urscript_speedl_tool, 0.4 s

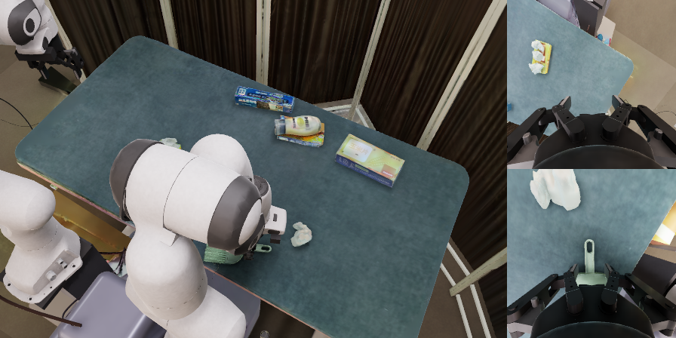R 1 1149 472, -2 100 -2, -11 -2 -99, 55. L -548 897 890, -1 100 0, -100 -1 0, 84. Camera 1179, 1 84 54, 100 -1 0

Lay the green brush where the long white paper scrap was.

speedl(in_tool([0.000, 0.002, 0.003, 0.00, 0.00, 0.00]), a=5) # right
rq_move(91) # right
speedl(in_tool([0.000, 0.000, 0.000, 0.00, 0.00, 0.00]), a=5) # left
rq_move(1) # left
